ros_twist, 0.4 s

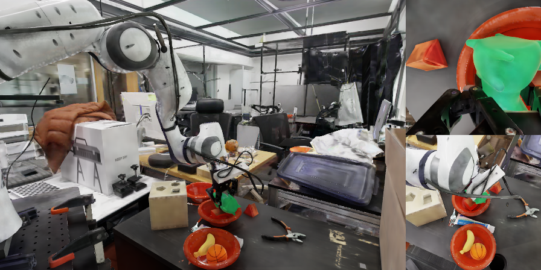R 687 19 64, 15 -13 -98, -97 16 -17, 48. Camera 153 -585 525, 56 80 -21, 82 -58 -2

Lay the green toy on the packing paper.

twist: {linear: {x: -0.003, y: -0.037, z: 0.109}, angular: {x: -0.03, y: -0.07, z: -0.17}}
gripper: {position: 0.008}
